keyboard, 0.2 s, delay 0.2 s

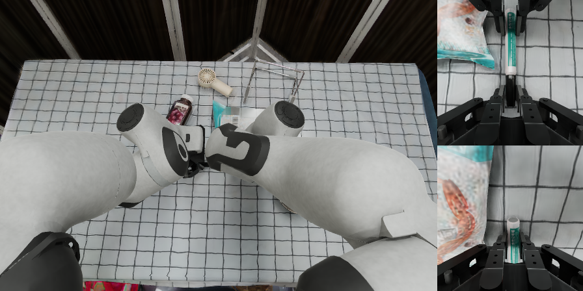R 55 835 272, -28 96 -1, 0 -1 -100, 15. L -51 834 270, 38 93 0, 0 0 -100, 14. Camera 857, 1 93 37, 100 -1 0

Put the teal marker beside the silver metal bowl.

R> r6 s1 x15 L> a6 r6 x14
